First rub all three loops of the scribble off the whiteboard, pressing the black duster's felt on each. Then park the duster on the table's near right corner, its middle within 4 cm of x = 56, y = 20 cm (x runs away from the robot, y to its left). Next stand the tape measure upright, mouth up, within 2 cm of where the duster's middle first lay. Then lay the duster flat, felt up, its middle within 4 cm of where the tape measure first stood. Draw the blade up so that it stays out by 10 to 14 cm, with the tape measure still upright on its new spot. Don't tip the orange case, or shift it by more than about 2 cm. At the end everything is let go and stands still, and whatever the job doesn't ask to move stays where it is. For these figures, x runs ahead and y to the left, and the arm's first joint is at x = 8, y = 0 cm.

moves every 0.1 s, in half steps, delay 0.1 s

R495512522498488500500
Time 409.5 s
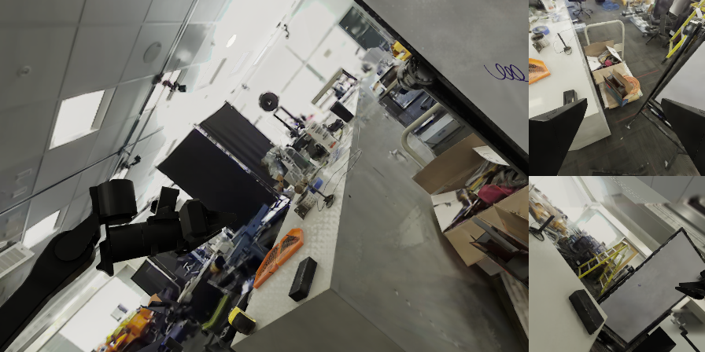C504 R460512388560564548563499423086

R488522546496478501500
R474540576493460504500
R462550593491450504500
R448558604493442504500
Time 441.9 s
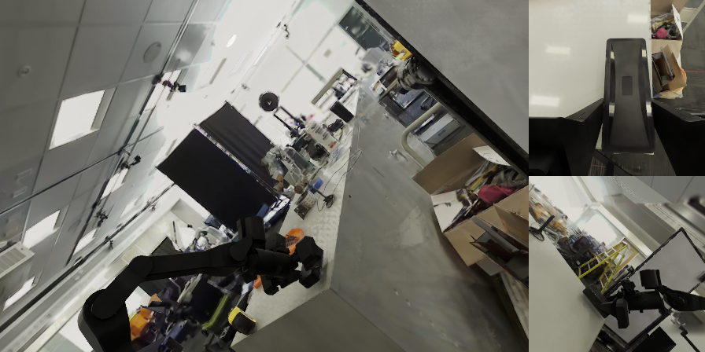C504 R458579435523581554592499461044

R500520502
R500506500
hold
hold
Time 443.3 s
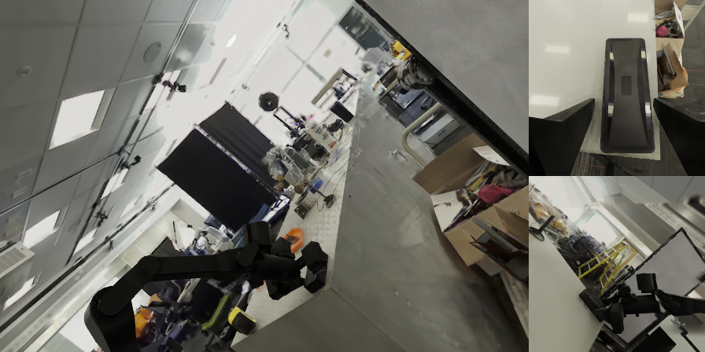C504 R458582434523581554592499461070

R474436477500496500505
R459428481500492500500
R425438515504478499500
R402454547506468499500
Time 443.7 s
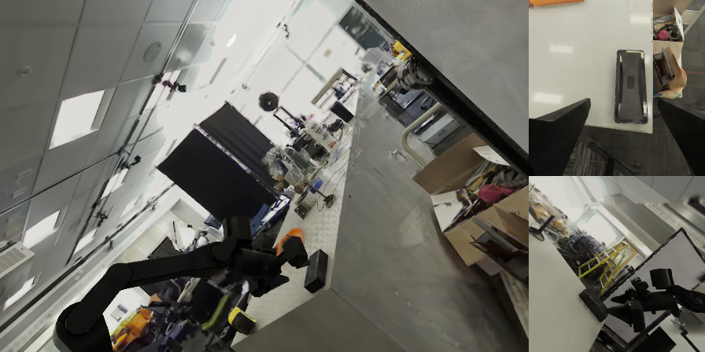C504 R452569432521581555594499465078

R384464559508462498500
R383468555508462498500
R378476550508462498500
R375480545508462498500
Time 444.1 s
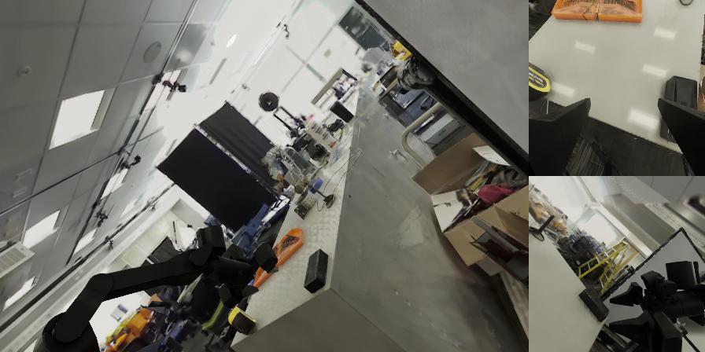C504 R429562442506578563600500490078

R373490535506462501500
R371494529508462500500
R386498520506466501500
R403500514506472501500
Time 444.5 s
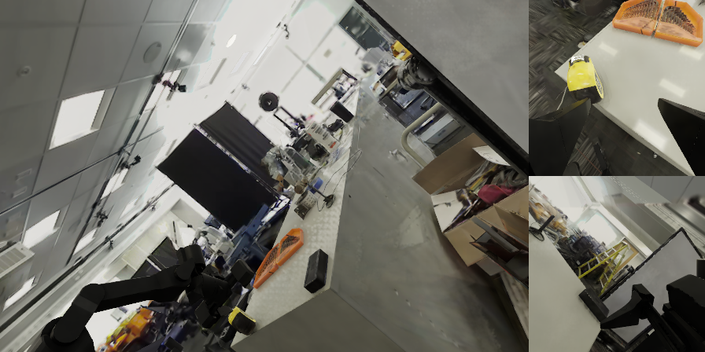C504 R404560449489574566599500516078

R432500507504480501500
R451500503504486499500
R476500501502492500500
R492500502
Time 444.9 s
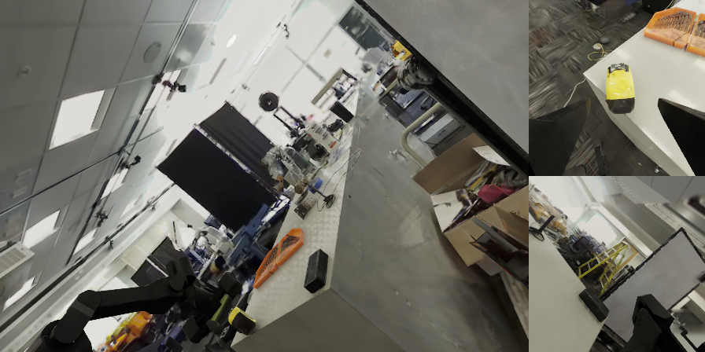C504 R391560450480572566596499529078

hold
hold
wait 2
R493524514
R488546527498498500500
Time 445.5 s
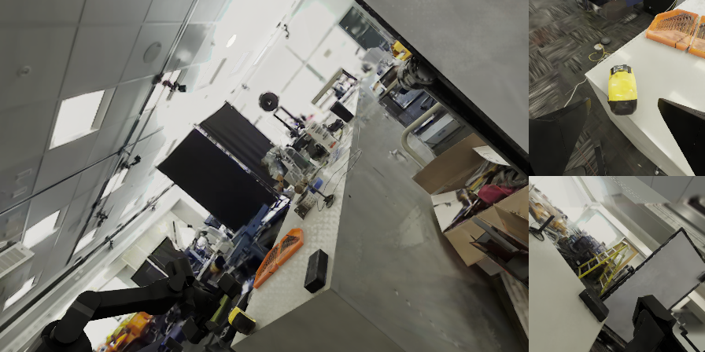C504 R390561451480572566595499530078

R488556536
R488554540
R488546536
R488538529
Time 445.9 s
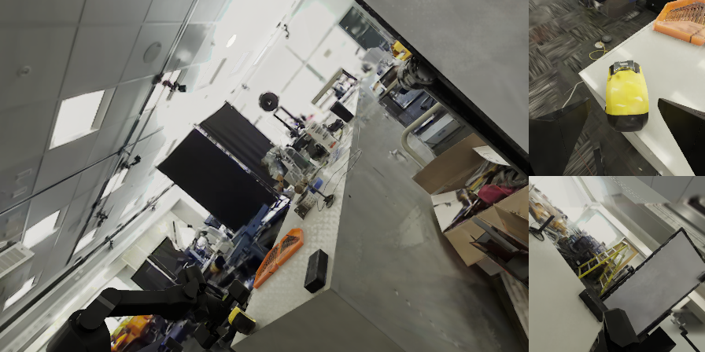C504 R388571458479573565595499531078

R494520518500500500460
R499506506500500500460
R500500500500500500460
R500500500500500500460
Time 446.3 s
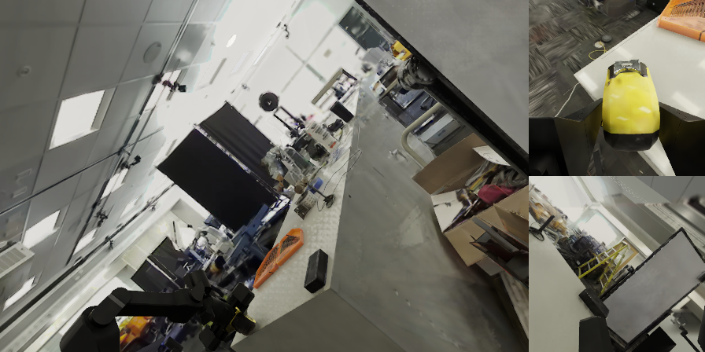C504 R387575461479573565595499531046

R502500500500500500460
R502500500500500500460
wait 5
R512478497
R524458497500504500490
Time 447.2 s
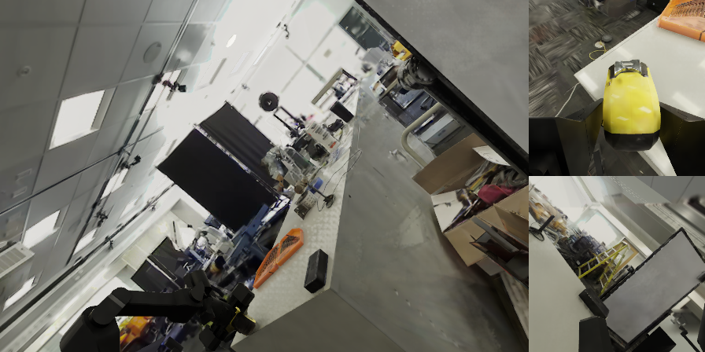C504 R387575460479573565595500531045

R565460498502520500490
R598472498502534500490
R619490491500542500490
R621494489500542500490
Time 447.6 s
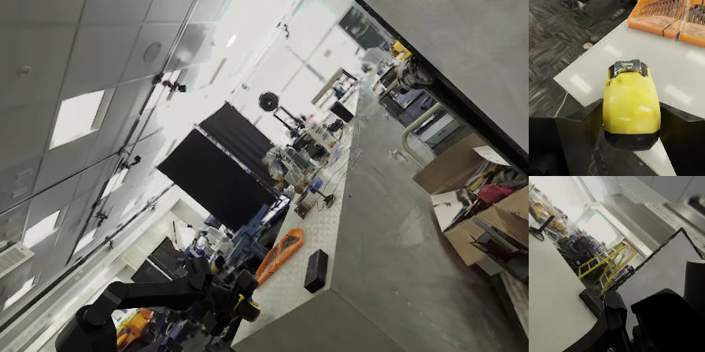C504 R402570459490574567599499515045

R617494482502542502490
R620494477502544502490
R616494469504542499490
R611492466504540499490
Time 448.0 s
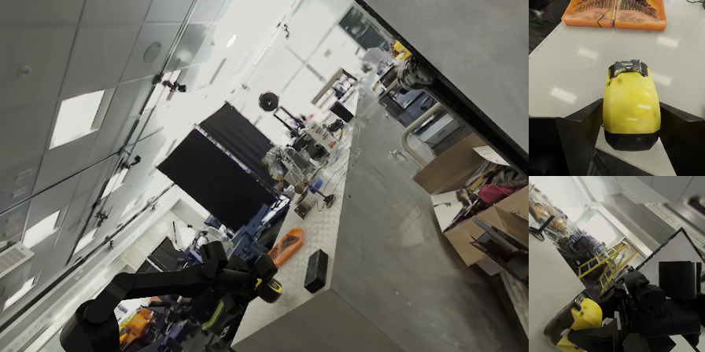C504 R426570454510574566599500485045

R593494469504536499490
R580496472502530500490
R549508483502518500490
R531516491502510500490
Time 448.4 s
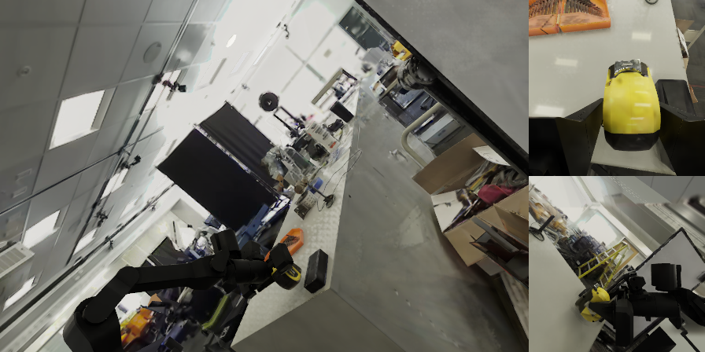C504 R443570448526573563593499463045

R514524497
R508524500
R505512503
hold
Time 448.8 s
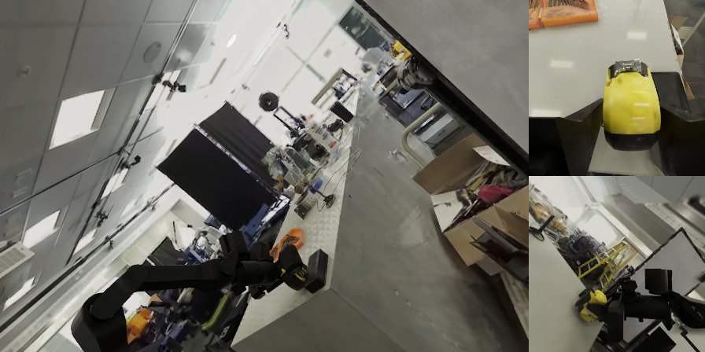C504 R447575447528573562592499460045

hold
hold
R498500500502500500526
R500500500500500500526
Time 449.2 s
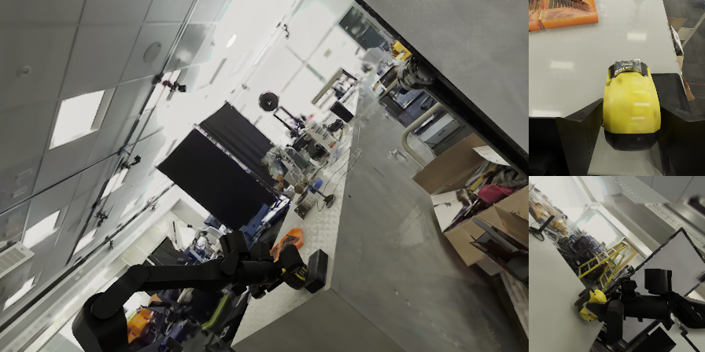C504 R447575447528572563592499460045

R498502500500500500525
R498498502500500500505
hold
hold
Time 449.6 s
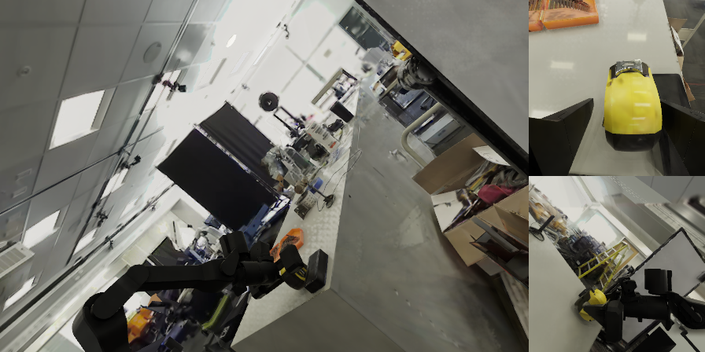C504 R447575447528572563592499460071

hold
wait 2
R495480485
R487456472
R486444458507512513500
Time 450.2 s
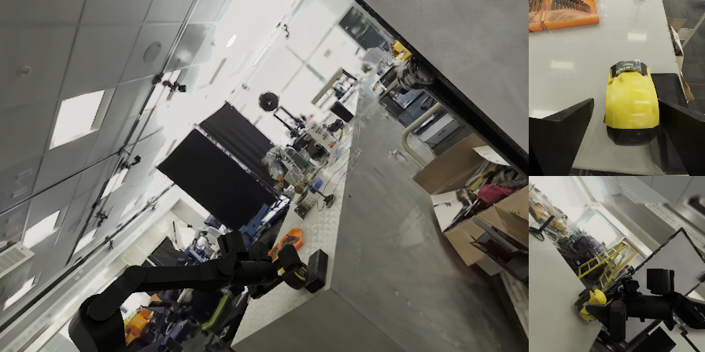C504 R446572446528572563592499460070

R487440450514524524500
R497466460525546546500
R506490474532562558500
R512504479536572570500
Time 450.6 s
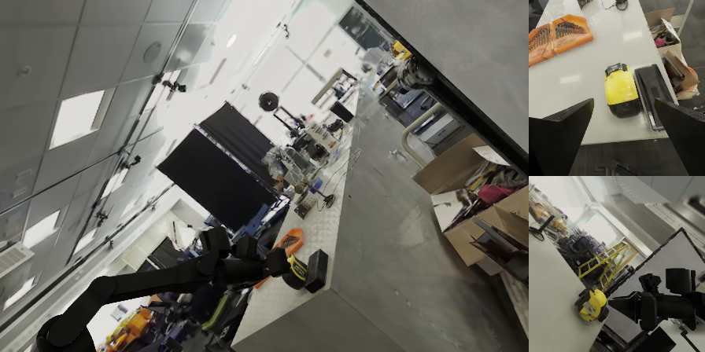C504 R445563437528571565578523441070

R512502479539572571500
R512502479539570573500
R512500479540570575500
R512502479540570575500
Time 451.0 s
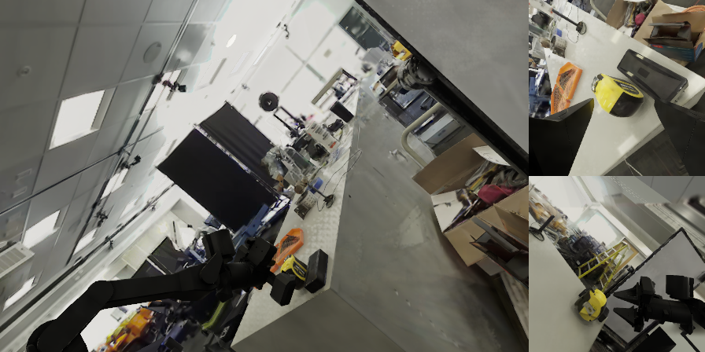C504 R448564433529567569518566428070

R512502479542570575500
R511500477542568577500
R511500477542566577500
R509500475542564579500
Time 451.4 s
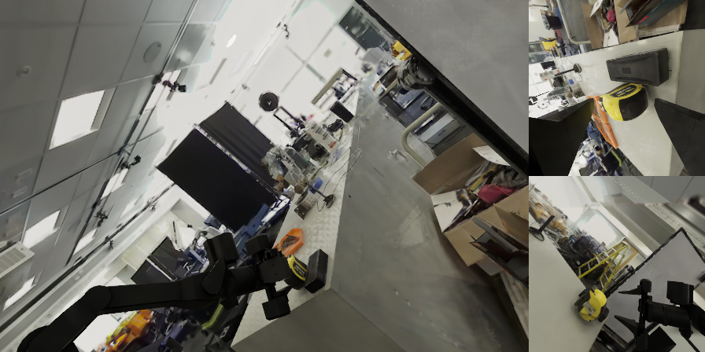C504 R450564428530562572449575457070

R509500475542562579500
R507500476540558577500
R507498478539556573500
R504498481532546558500
